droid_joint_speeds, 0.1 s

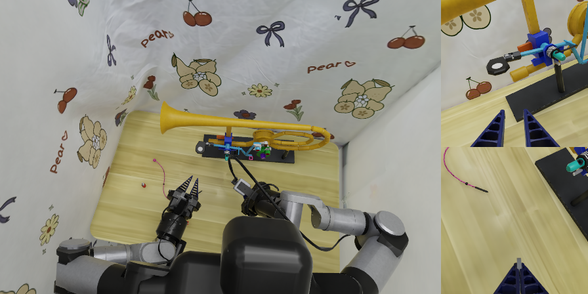R joints -55 -52 56 -136 -41 74 -62, 339 -20 202, 42 45 -79, 85 -50 16, 3. L joints -17 63 -72 -123 -73 61 -11, 379 165 195, 95 -29 -9, -30 -92 -25, 20. Camera 20 56 1292, 41 2 -91, 7 -100 1

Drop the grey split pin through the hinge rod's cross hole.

[0.30, 0.07, -0.12, -0.03, 0.63, -0.25, 0.40, 1.00, 0.00, 0.00, 0.00, 0.00, 0.00, 0.00, 0.00, 0.81]
